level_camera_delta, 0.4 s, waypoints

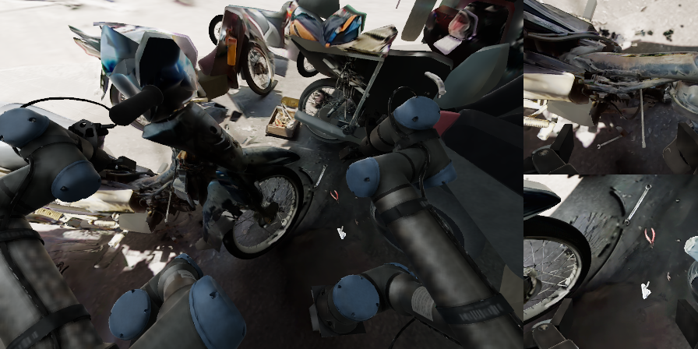R 335 518 522, -1 90 44, 100 -1 3, 88. L -467 505 449, -6 90 43, 99 -1 15, 88. Camera 1212, 0 75 66, 100 0 0

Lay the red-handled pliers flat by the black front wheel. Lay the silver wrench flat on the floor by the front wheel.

R534601572480498498500 L483540465463453484493
